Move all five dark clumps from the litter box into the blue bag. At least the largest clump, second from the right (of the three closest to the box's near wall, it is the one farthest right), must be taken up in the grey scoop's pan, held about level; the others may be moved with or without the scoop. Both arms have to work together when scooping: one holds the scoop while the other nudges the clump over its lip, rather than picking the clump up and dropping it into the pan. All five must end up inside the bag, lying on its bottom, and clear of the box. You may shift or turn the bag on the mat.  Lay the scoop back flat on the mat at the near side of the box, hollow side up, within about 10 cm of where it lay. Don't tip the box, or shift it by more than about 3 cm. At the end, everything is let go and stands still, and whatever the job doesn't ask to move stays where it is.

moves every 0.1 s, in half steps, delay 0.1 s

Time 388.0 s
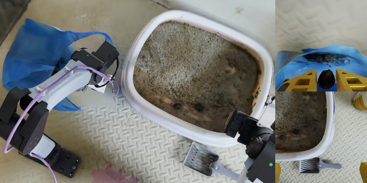C575 R576709288518590540591499459093 L447768341453585526473514405018

L477488527516502511500
L476486526516502511500
L476486526515502509500
L478484525517502508500
L483480525516502506500
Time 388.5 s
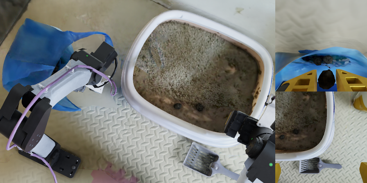C575 R576709288518590540591499459093 L444771342450583525473512405018

L487476525518502505500
L489474525518502505500
L488474523518502505500
L488474523516502506500
L489476520515502504500
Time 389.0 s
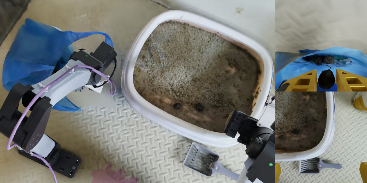C575 R576709288518590540591499459093 L444771342449582526472513405018

L491478515512502501500
L498482510509502500500
L500486504506502499500
L501492502
hold
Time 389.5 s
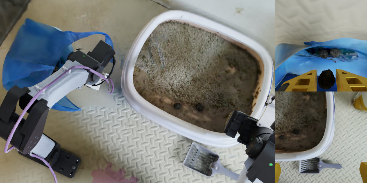C575 R576709288518590540591499459093 L442768345448579531471518406018

hold
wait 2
L495510509503500503500
L487518521505502507500
L476524526507502510500
L467528530506502513500
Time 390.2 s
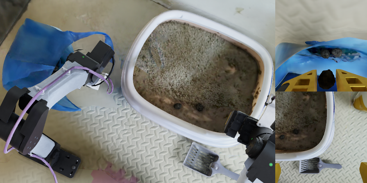C575 R576709288518590540591499459093 L442769346447578533470519407018

L475524524502502510500
L477524521500502511500
L478522520500502509500
L474524516498500510500
L481522511497500508500
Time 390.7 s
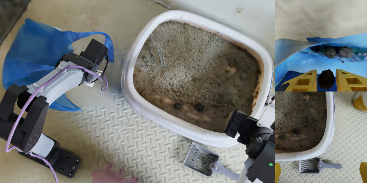C575 R576709288518590540591499459093 L436771350444575536469522407018

L484520509497500508500
L485520505496500506500
L480522504496498506500
L477522503496498506500
L479522503496498506500
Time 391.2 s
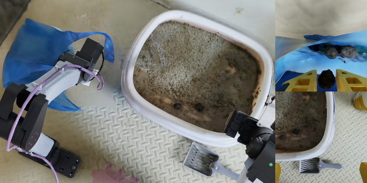C575 R576709288518590540591499459093 L433772350442573536469521407018

L486520502496498506500
L493516503495498504500
L495514502
L495514502
L497514503
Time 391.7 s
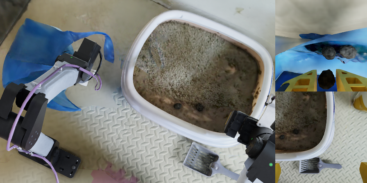C575 R576709288518590540591499459093 L431773350441573536469521407018

L497514503
L499512503
L500504504
L501498506
L500498504
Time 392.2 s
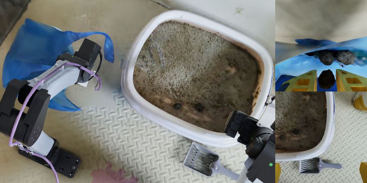C575 R576709288518590540591499459093 L431775350440573534470518406018

L502498504
L502498504
L502498504
L502496504
L502496504
L502498504
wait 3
R500500500500500500495 L500500500500502500522
R500500500500500500495 L500500500500502500522
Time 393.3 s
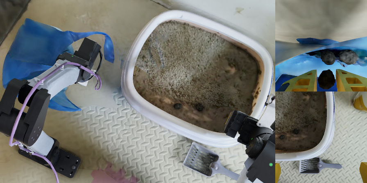C575 R576709288518590540591499459092 L431775351440573534470519407022

R500500500500500500492 L500500500500500500514
R500500500500500500492
R500500500500500500492
R500500500500500500492
R500500500500500500492
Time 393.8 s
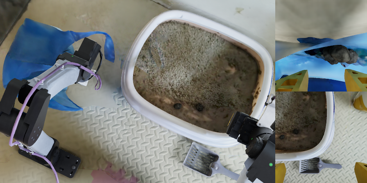C575 R576709288518590540591499459077 L431775351440573534469519407039

R500500500500500500492
R500500500500500500492
R500500500500500500492
R500500500500500500492
R500500500500500500492
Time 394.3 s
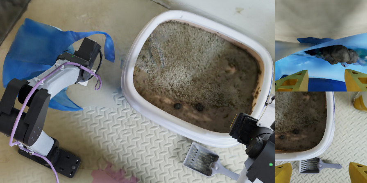C575 R576709288518590540591499459064 L431775351440573534469519407039

R500500500500500500492
R500500500500500500492
R500500500500500500492
R500500500500500500492
R500500500500500500492
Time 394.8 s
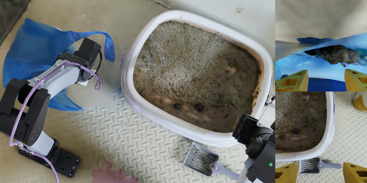C575 R576709288518590540591499459048 L431775351440573534469519407039

R500500500500500500492
R500500500500500500492
R500500500500500500492
R500500500500500500494
hold
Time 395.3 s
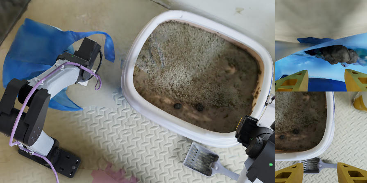C575 R576709288518590540591499459036 L431775351440573534469519407039

hold
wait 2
R492514497501484497500 L515496485497498497500
R482528495501466493500 L529492472493498494500
R473544488501454493500 L546486465490498491500
R469542483504448489500 L558482462488500488500
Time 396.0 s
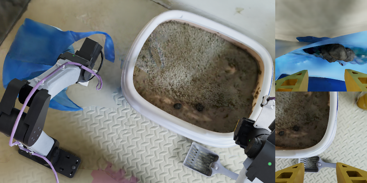C575 R574713287515591539594499466034 L432774350440573533471519406039

R471540484506448489500 L555476456488498481500
R469540485507446490500 L547472449487496480500
R472542486507446490500 L547458442488486473500
R472544486507446490500 L553442442491476465500
R470544487507448490500 L562432447493468459500
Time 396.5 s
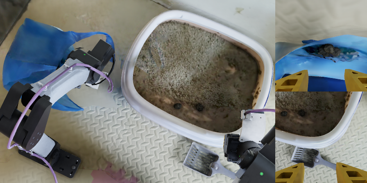C575 R568724282506592540600496494034 L442768345446579529475518405039

R470542487507448490500 L565432443492464458500
R477528493508460492500 L549452443490472467500
R477528493508460492500 L551456441490470467500
R475532489507458495500 L558456442491468465500
R478528490505464496500 L555458452495474467500
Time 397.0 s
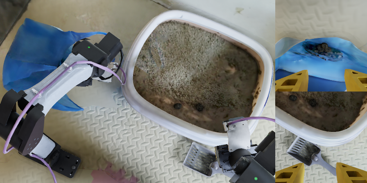C575 R564732278499591540598493519034 L452758341458588522497522403039

R475532489505464496500 L565460454496472465500
R473536488507460495500 L570462450494470466500
R475532487505466498500 L561466456495474467500
R475532487505464498500 L569468457495472467500
R475534487505462496500 L572474455492468466500
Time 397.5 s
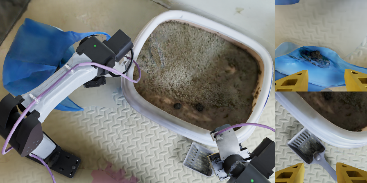C575 R560740275493592539591491540034 L465749337473594519518524405039

R475530487505466498500 L567476460492472471500
R474532485505464498500 L576480460492470471500
R472534486505462498500 L581486460489468470500
R472532486504466498500 L574490464491472474500
R471534484504466498500 L580488463490470472500
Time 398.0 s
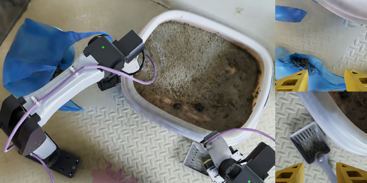C575 R556748271487593535581490557034 L478744334486597518539522410039

R471534484504464498500 L584488463490468472500
R472534486504466500500 L582490464489472474500
R471536484504464500500 L587498464488470477500
R469538485504462500500 L590502465487468480500
R471534484504466500500 L582506468488470481500
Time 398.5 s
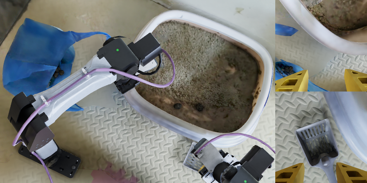C575 R553755269483593532569488572034 L492742331496599517556516419039

R469534483503464501500 L584516468486470484500
R469536483504462498500 L586524467485470487500
R469532483503466501500 L579522470486476489500
R468534481503468501500 L570528470485478491500
R466536482500466500500 L563528468485480491500
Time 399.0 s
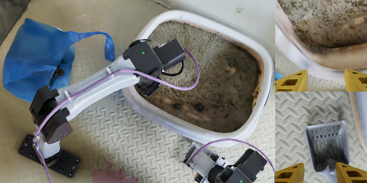C575 R550762266479594529555487583034 L506746328498599512570510429039

R474550490502474499500 L563530470483478492500
R485558500502482499500 L566536467482480495500
R495560504503490501500 L565540465482478495500
R499558507503492501500 L564544461483478496500
R495556502499494503500 L561546460481478497500
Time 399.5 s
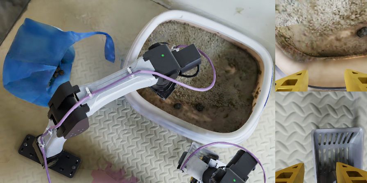C575 R548771265478594528546485587034 L516753326498600508579507439039

R488552497498496505500 L562546462481478497500
R487536495498496505500 L558546462481478497500
R489518496 L552544460481480497500
R489510496498496505500 L547542458481482497500
R487508490496496506500 L547542458482482499500
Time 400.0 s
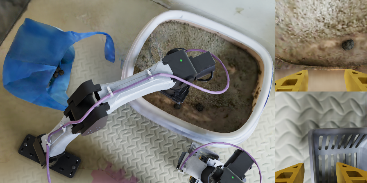C575 R548777266478594527546485588034 L525760323497600503586504449039

R484508489494496507500 L547540458482484499500
R484506489496496506500 L547538458482484499500
R484506489496498506500 L540538461484488498500
R486504489496498506500 L534540463486490497500
R488502492498498505500 L525546467488496497500
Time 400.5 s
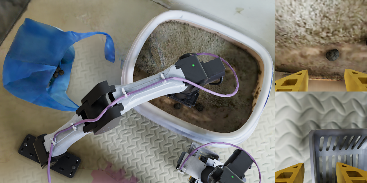C575 R548778266477594527545486588034 L532767321497600499591502458039

R491500495 L523550473489498496500
R491500495 L520556476491500495500
R491500495 L516560476490502498500
R494500496 L516554476490502498500
R497500497 L516546476489504496500
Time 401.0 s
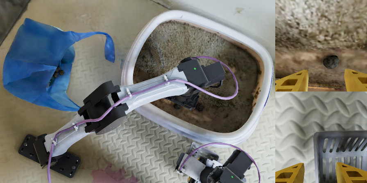C575 R547778265475593526544488589034 L533773320496600498592503461039

L513544475489504496500
L513542475490504498500
L511540475490504498500
L510540474490504498500
L508544473488504499500
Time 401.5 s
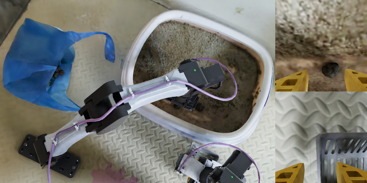C575 R546778265474593526544488589034 L534776320497600498592502461039

L508538473488504499500
L510532474490504498500
L508528474490504498500
L508528474490504498500
L508526473490504498500
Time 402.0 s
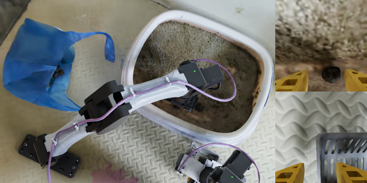C575 R546778265474593526544488589034 L533778320496600498592502461039

L508524474490504498500
L507520477491504500500
L506512484495502498500
L503508492
L501504497
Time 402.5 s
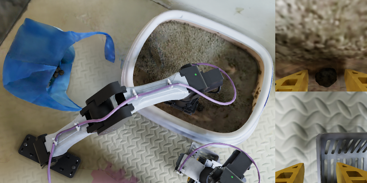C575 R546778265474593526544488589034 L534781317497600494591501460039

L498504496
L498504496
L498504496
L498504496
L498502496
L498504496
L498504496
L498504496
L498504496
R501500502500500500495 L498504496498500501495
R501500502500500500495 L498504496498500501495
R501500502500500500492 L498504496498500501492
R501500502500502500492 L497502499498500501492
R501500502500502500492 L497502499498500501492
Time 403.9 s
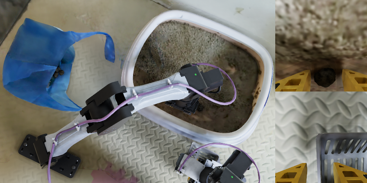C575 R546778265474593526544488589026 L534781317497600494591500460031

R501500502500502500492 L499502498498500501492
R501500502500502500492 L499504498500500500492
R503500501500502500492 L499502498500500500492
R503500501500502500493 L499504498500500500492
R501500502500500500494 L497502499499500503495
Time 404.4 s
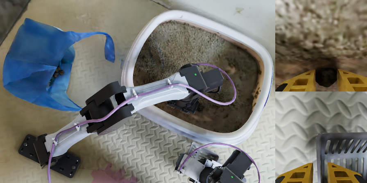C575 R546778265474593525544488589011 L534781317497600494591500460021

R501498502500500500495 L497502499499500503495
R501498502500500500495 L497502499498500501506
hold
hold
hold
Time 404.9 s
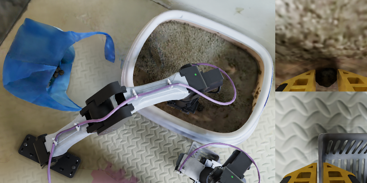C575 R546778265474593525544488589003 L534781317497600494591500460021

R486494504498508501506 L494482496499500503500
R470488507496514502500 L489460494498500505500
R454488514496518500500 L492438497
R444490516497522499500 L498416501501500502500
R442496517497524499500 L487410510506508499500
R447500523498528496500 L465418515507516501500
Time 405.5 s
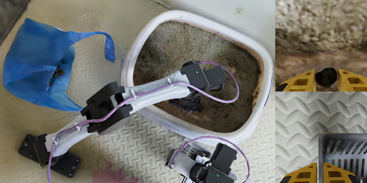C575 R537776267474593525546489588003 L536776317499600493591498460021

R453500533502530495500 L439414520511524504500
R455498542506530493500 L427394528515530500500
R476498539508530494500 L436390528516526497500
R474496544510530493500 L434382538519526494500
R464496548511530495500 L427386538522528495500
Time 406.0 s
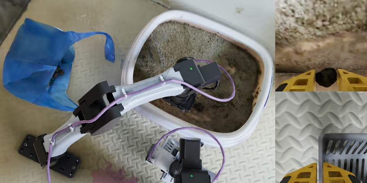C575 R525776270476594523552492585003 L530769317498600493586498448021

R467496545511522495500 L429408531520524500500
R459494551514524496500 L425404533522526499500
R453494558514524496500 L420400533523528499500
R455488557516520497500 L427412528522524499500
R452486556515518500500 L421406530522526499500
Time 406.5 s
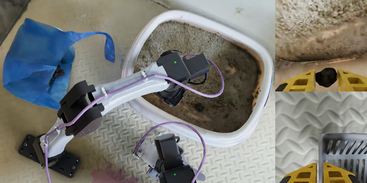C575 R514778274482595525557490581003 L520758321500600499576499435021

R451488552513516501500 L412408530522530499500
R458490544513510501500 L420420526520526502500
R461490541512508503500 L409422527520528502500
R467492534511506504500 L404426525519532505500
R471492533511504504500 L408436520518528505500
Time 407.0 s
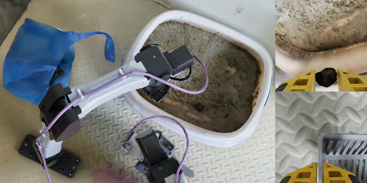C575 R509778277485595526562488578003 L510751323501600503567502426021

R470496531509502505500 L406440524518530507500
R471500528508500503500 L398450521518532512500
R471502528508498503500 L397456519517532514500
R477502523508498503500 L391462521516532517500
R482502519507500506500 L390468522515534520500
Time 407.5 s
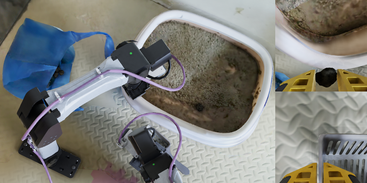C575 R506779280486595527562487577003 L495748326497600506554506416021

R486502517506500504500 L393474520514532522500
R486502517506498504500 L394476522513534525500
R487502515506498504500 L392478523512536527500
R487502515506498504500 L405476522511530526500
R487502515506498504500 L403478523511532530500
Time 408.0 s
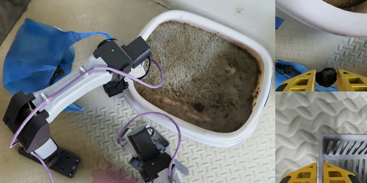C575 R505779280486595527563487577003 L479751329486599507537512408021

R487502515506498504500 L400480526512534532500
R487502515506498504500 L411478521510528528500
R487502515506498504500 L412482528513528529500
R487502515506498504500 L412486534514532531500
R487502515506498504500 L423484529514526527500
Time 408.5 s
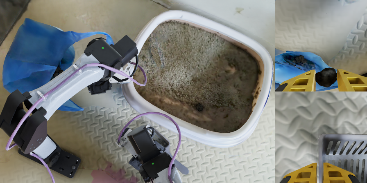C575 R505779280486595527563487577003 L464756331469595508517513402021

R487502515506498504500 L425490537516526528500
R487502515506498504500 L428498545517528530500
R487502515506498504500 L435494541516524528500
R487502515506498504500 L440496543516522528500
R487502515506498504500 L451498543518520525500
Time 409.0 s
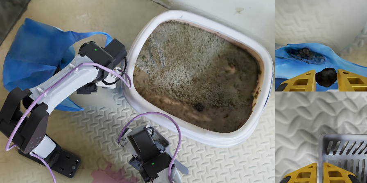C575 R505779280486595527563487577003 L453761334458590511504514401021

R487502515506498504500 L450504539514518527500
R487502515506498504500 L453502538514514527500
R487502515506498504500 L465492535511512521500
R487502515506498504500 L469490529511508519500
R487502515506498504500 L469488524510506518500
